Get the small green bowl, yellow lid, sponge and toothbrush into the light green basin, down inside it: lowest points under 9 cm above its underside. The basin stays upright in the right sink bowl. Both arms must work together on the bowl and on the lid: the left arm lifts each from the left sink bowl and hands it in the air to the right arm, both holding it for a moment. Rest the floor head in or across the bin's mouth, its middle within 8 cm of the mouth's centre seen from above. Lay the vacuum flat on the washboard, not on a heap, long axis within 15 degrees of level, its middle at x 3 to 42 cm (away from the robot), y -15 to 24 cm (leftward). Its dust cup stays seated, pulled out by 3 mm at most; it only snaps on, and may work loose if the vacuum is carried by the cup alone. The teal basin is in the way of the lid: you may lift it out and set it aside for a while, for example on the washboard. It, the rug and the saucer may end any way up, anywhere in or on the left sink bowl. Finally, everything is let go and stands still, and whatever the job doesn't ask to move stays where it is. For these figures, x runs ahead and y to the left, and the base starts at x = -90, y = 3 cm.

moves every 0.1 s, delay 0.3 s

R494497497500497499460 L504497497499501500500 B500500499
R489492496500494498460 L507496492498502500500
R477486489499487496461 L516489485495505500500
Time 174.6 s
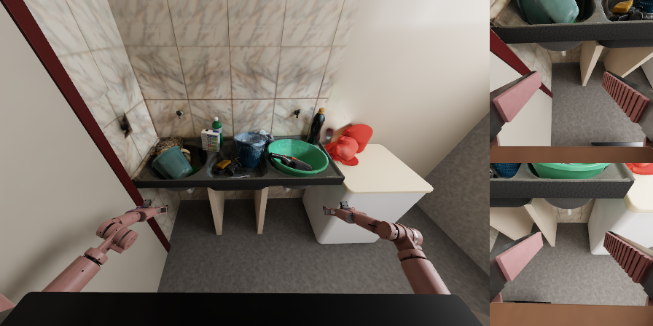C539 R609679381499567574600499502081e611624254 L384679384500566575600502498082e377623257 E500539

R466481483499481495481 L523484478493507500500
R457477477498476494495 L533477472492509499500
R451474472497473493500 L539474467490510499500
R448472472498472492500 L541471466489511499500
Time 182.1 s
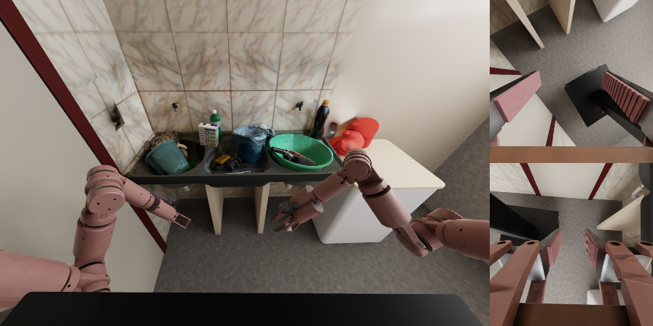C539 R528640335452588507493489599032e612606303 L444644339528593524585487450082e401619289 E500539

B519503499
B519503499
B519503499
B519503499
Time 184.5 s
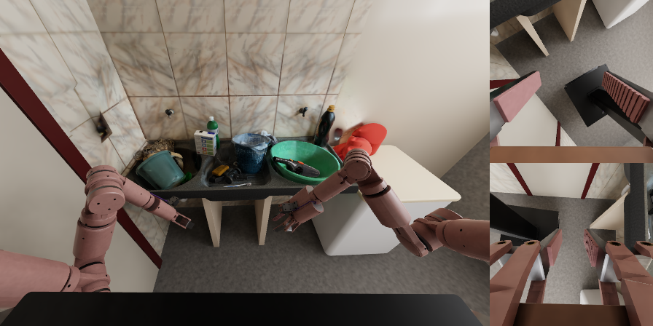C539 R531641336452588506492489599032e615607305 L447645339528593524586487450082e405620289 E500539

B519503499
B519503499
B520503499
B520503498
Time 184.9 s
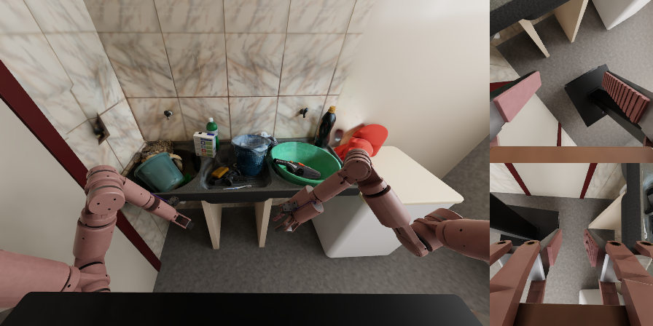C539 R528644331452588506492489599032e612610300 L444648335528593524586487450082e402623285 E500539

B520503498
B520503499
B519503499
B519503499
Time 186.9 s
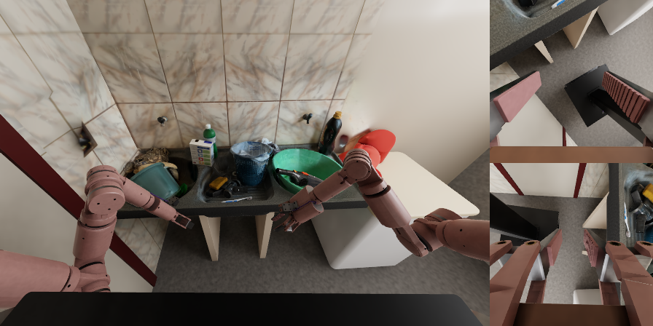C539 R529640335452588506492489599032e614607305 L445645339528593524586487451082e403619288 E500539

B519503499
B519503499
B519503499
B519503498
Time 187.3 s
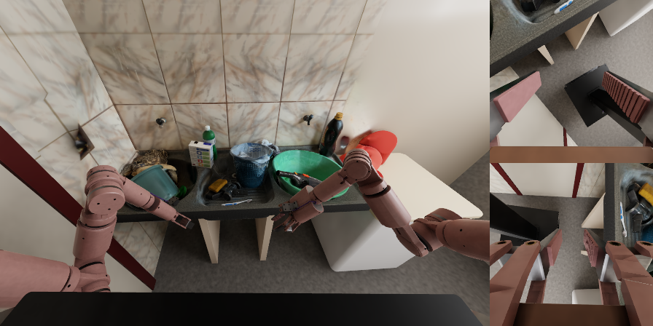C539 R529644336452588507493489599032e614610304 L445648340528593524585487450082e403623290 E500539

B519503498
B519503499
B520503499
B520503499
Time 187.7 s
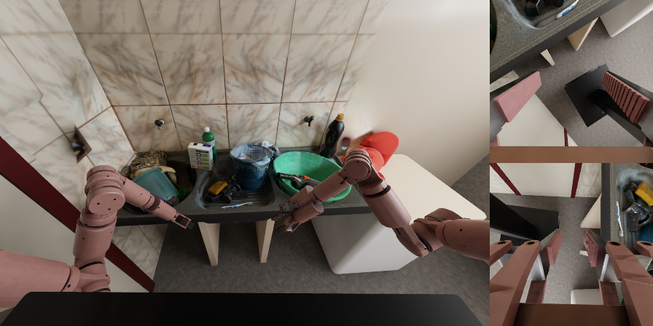C539 R528640335452588507493489599032e613607303 L445645339528593524585487449082e402620289 E500539

B520503499
B520503499
B519503499
B519503499
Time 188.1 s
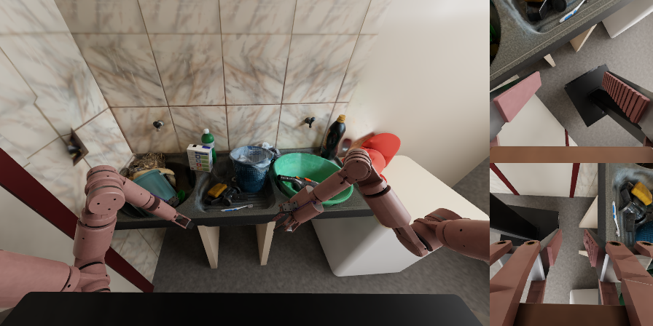C540 R532645336452588505490489599032e617612306 L448650338528593525587487452082e407625287 E500539

B519503499
B519503498
B519503498
B519503499
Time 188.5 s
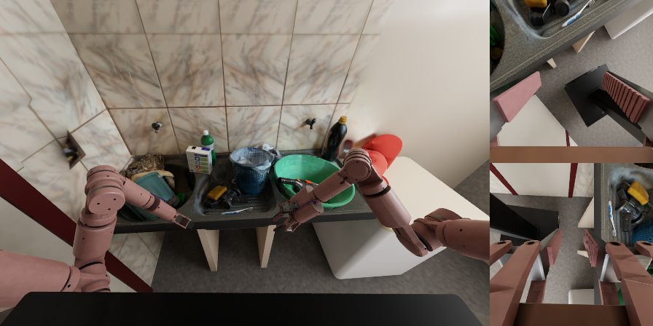C540 R529645335452588506491489599032e614612305 L446650339528593524586487451082e404625288 E500539

B519503499
B520503499
B520503499
B520503499
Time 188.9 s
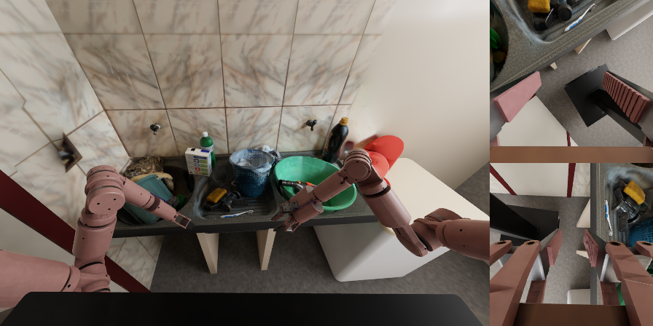C539 R528640334452588506493489599032e612607303 L444644338528593524586487450082e402619288 E500539

B519503499
B519503498
B519503498
B519503499
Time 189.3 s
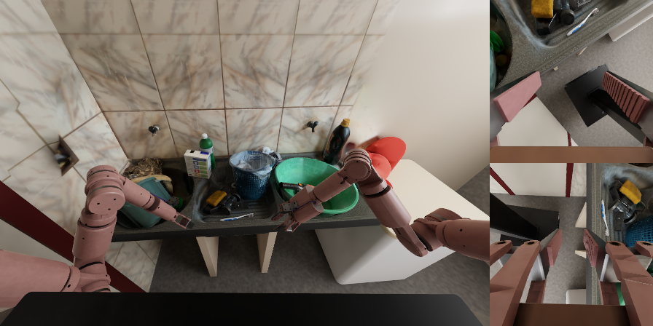C539 R528638336452588507493489599032e612605304 L444643340528593524585487450082e402618290 E500539

B519503499
B519503499
B519503499
B520503499
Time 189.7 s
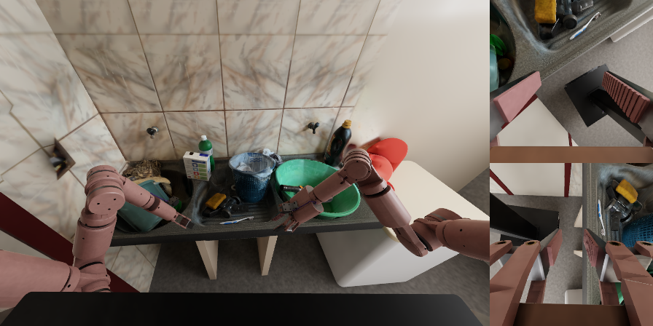C540 R531639335452588507493489599032e615606304 L447643339528593524585487450082e405618289 E500539

B520503499
B520503498
B520503499
B519503499
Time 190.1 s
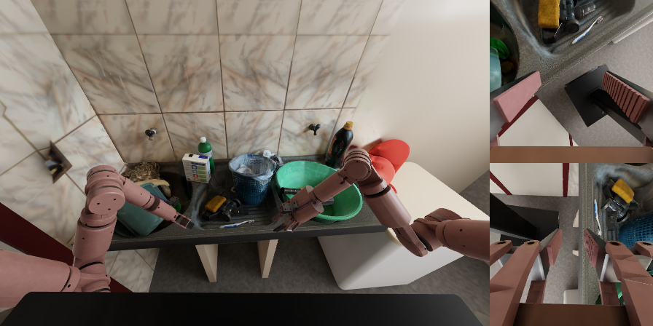C539 R528640336452588507493489599032e613607304 L445645340528593524585487449082e402620291 E500539

B519503499
B519503499
B519503499
B519503499
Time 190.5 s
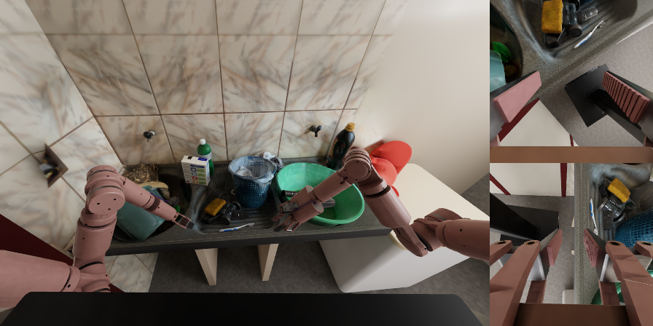C539 R529639336452588506492489599032e614606305 L446644340528593524586487450082e404619290 E500539

B519503498
B519503499
B519503499
B520503499
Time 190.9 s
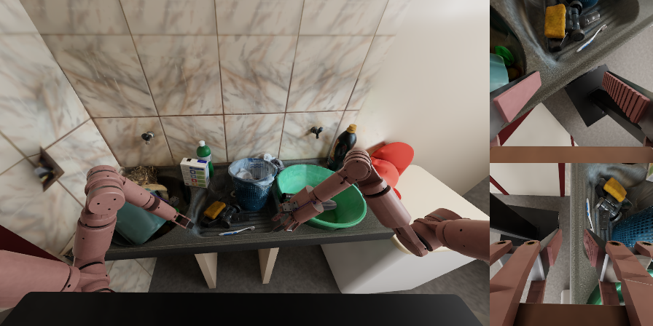C539 R528641336452588507493489599032e612608305 L444646341528593524585487449082e402620291 E500539

B520503499
B520503498
B519503498
B519503499
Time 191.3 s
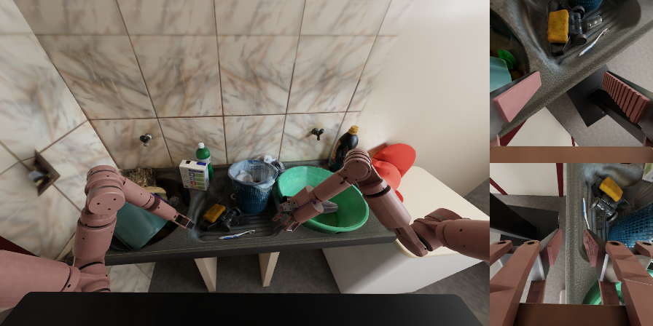C539 R528642334452588506493489599032e613609302 L445647338528593524586487450082e403621288 E500539

B519503499
B519503499
B520503498
B520503498
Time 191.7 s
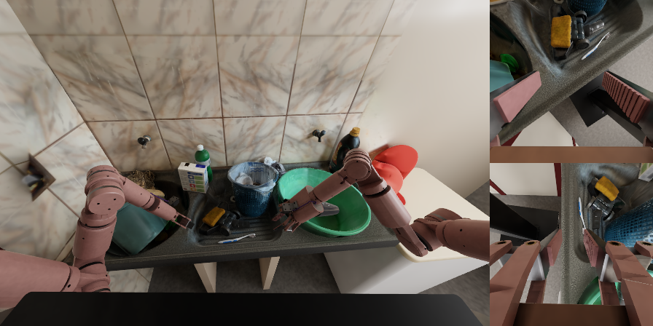C539 R528641334452588506492489599032e612608303 L444646338528593524586487450082e402620288 E500539

B519503499
B519503499
B519503499
B519503499
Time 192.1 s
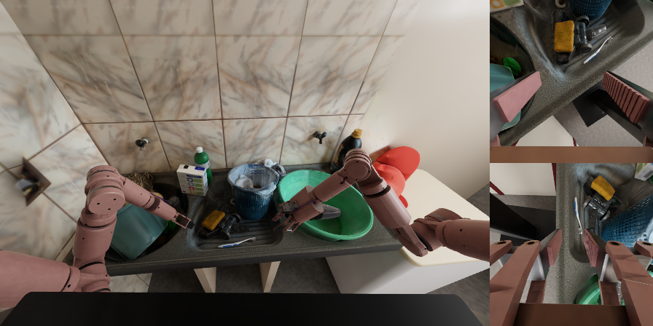C540 R529640337452588506492489599032e614607307 L445645340528593524586487451082e403620290 E500539

B520503499
B520503499
B520503498
B519503499
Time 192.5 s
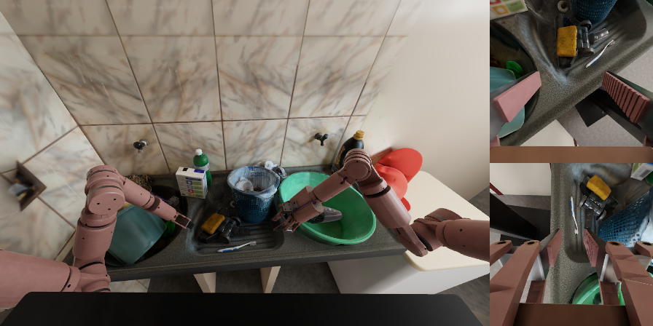C538 R530639336452588507494489599032e614606303 L447644341529593523585487448082e404618292 E500539

B519503499
B519503498
B519503499
B514502499
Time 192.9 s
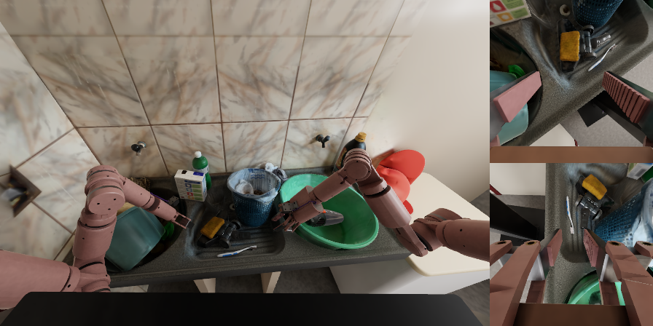C539 R529641335452588506492489599032e613608304 L445646339528593524586487450082e403620288 E500539

B509502499
B505501499
hold
hold
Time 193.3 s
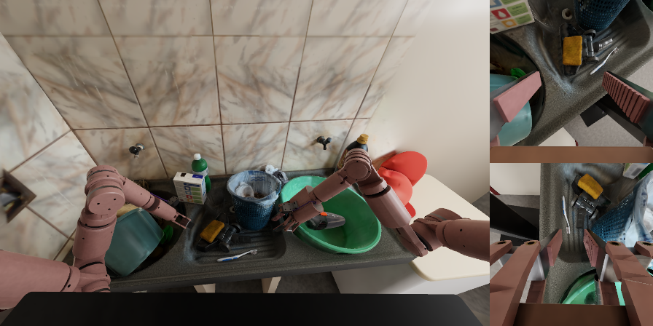C539 R533639335452588506491489599032e618605304 L449643338528593524586487451082e408618287 E500539

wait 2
R496506500 L502505502
R493512500499498500500 L504509504499501500500
R484526498497496500500 L507518509496502501500
R476537497495495500500 L510525514495502501500
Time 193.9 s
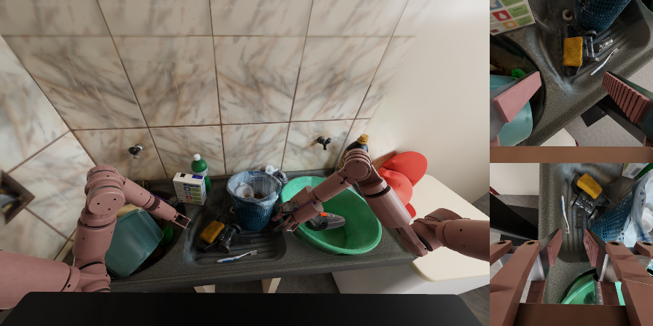C539 R533639334452588506492489599032e618606304 L450643337528593524586487451082e408618287 E500539

R470547495493493501500 L514533518494502500500
R466553495493492501500 L516539521492503501500
R469552495492493500500 L513537519492503502500
R469547495493493500500 L514531519494502500500
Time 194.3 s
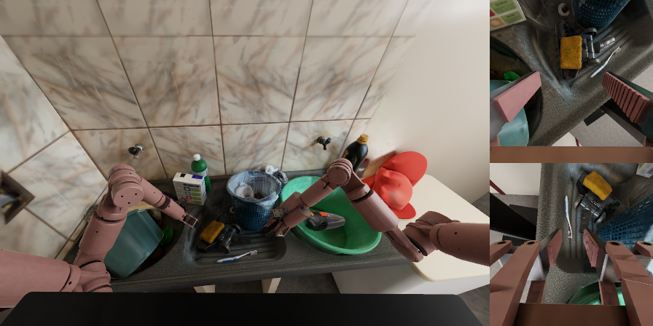C539 R527649334452588500486492599032e614608302 L453650341528594519585485449082e407618287 E500539

R474537496494495500500 L511526515495502500500
R479529496496496501500 L508520512496502501500
R486519498497497501500 L505512508
R492511499 L503507505
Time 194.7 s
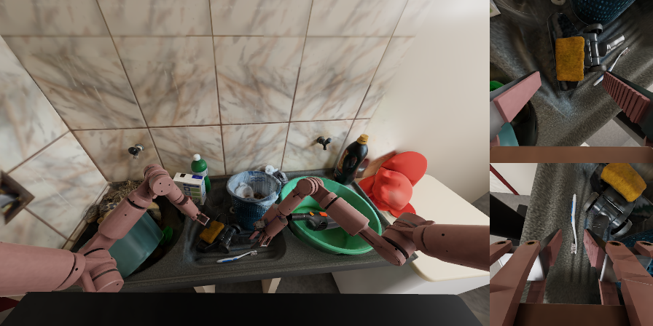C539 R511673332452586484474503597032e600608300 L460667350529596507582479447082e408614293 E500539

R496504500 L501504502
hold
hold
hold
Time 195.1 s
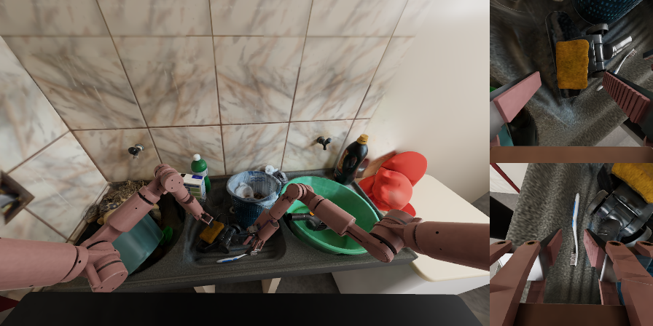C539 R506680331452585479471507595032e592606301 L462672353527596504582479447082e409612297 E500539

R495505498499503499493 L502506500
R491509496498506499493 L503511501
R481517493496512498500 L504521501
R473524490494517497500 L506528501
R475524489495512499500 L506526500
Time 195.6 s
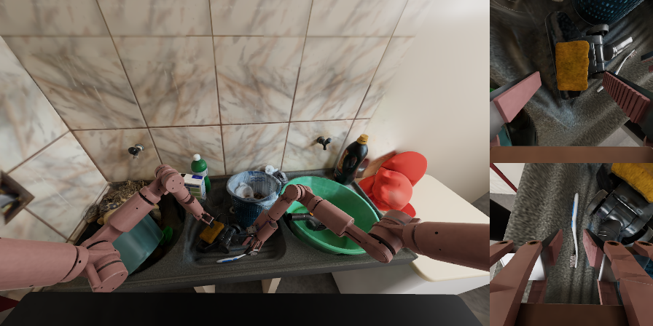C539 R505681331452585480472507596030e592605300 L462673354528596505582479447082e409612297 E500539

R481523492497506499500 L506523500
R488516494499503499500 L505519500
R493510496 L504516499
R496508498 L503512499
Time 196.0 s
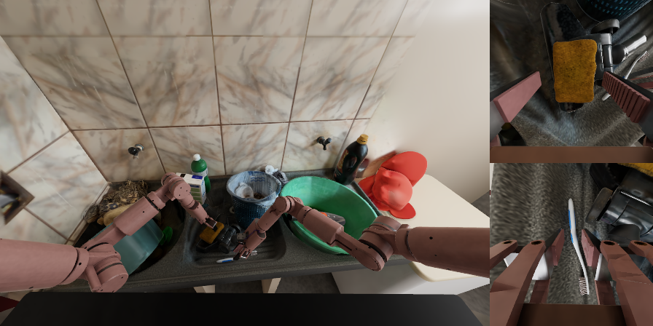C539 R496689328451585484492514599026e583606296 L465683355528596505582479447082e410612296 E500539

R497506498 L502509500
R498504498 L501505500
R498504498
R501505498
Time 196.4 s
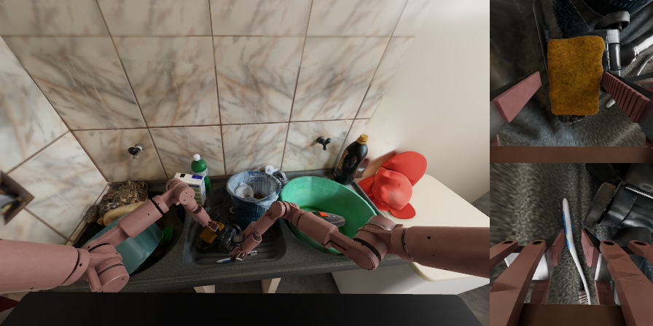C539 R492694329450586486496514599025e579603296 L467690355528596505582479447082e411612295 E500539

R501501499
hold
R501501498
R501501498
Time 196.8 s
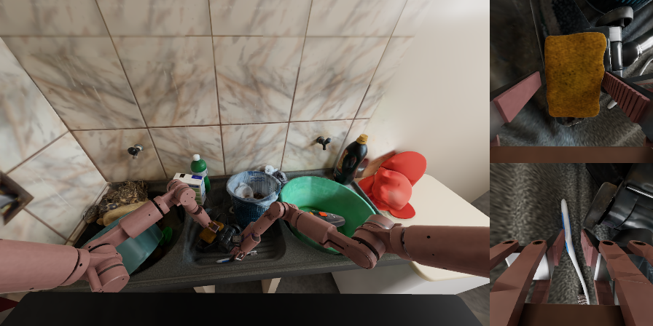C539 R491695329450586486496513599024e577603296 L467691354528596504582479447082e412612295 E500539

R501502499
R501502499
hold
hold
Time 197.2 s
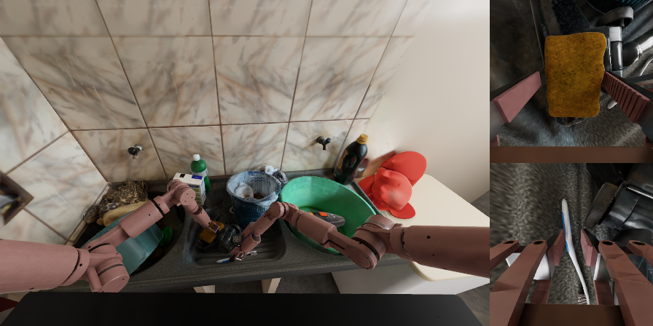C539 R491695329450586486495513599024e578603296 L467691354528596504582479447082e412612295 E500539

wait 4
R501501499499500500475 L500501500499500500473
R501501499499500500475 L500501500499500500473
R500501499500500500487 L500500500500500500481
R500501500500500500490 L500500500500500500495
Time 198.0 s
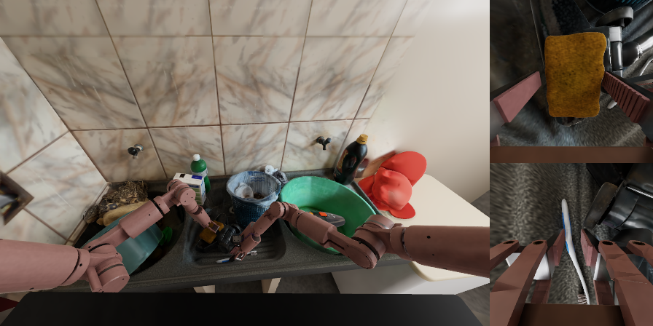C539 R491695328450586486496514599018e578603296 L467691354528596504582479447078e412612295 E500539

R500501499500500500490 L500501500500500500494
R500500500500500500490 L500501500500500500494
L500500500500500500504
hold
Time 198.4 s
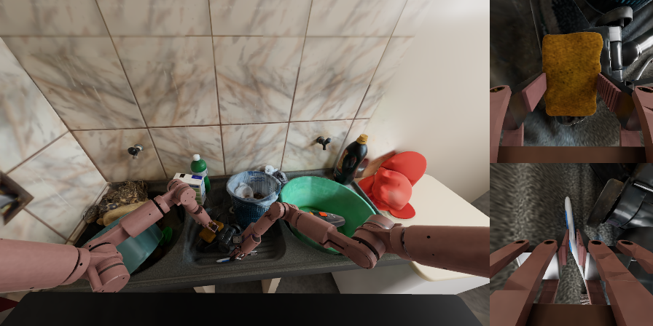C539 R491696328450586485495514599011e577603296 L467691355528596504582479447061e412612296 E500539

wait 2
R500494499 L500495500
R500488498 L500489500
R500475496 L497478500
R499462495 L494467500500501501500
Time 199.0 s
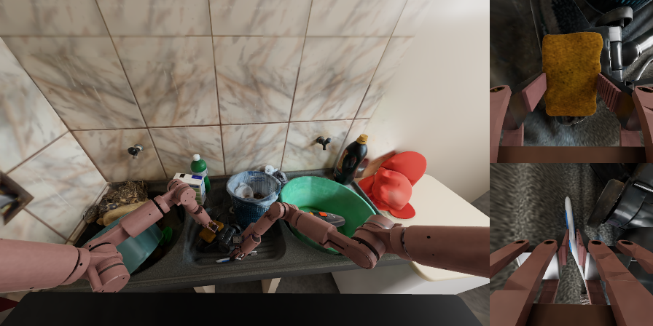C539 R491695327450586485495515599011e578603296 L467690355528596504582479447061e412612296 E500539

R501454495 L484461501502502503500
R503448494 L475457501503503505500
R515452498501500499490 L464464500503505507500
R526456502502501498490 L458470499504506508500
